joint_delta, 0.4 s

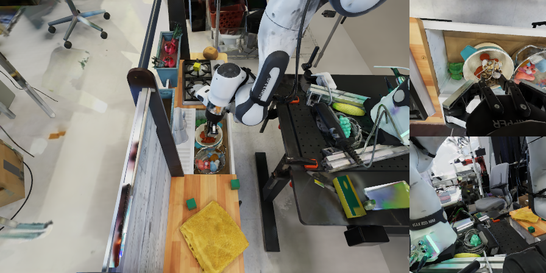R joints -12 66 2 -104 -13 178 -5, 599 -71 -5, 16 1 -99, -11 99 -1, 37. Camera 589 478 815, 3 -54 -84, -100 -5 0

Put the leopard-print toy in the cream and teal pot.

R503534502538496503513463
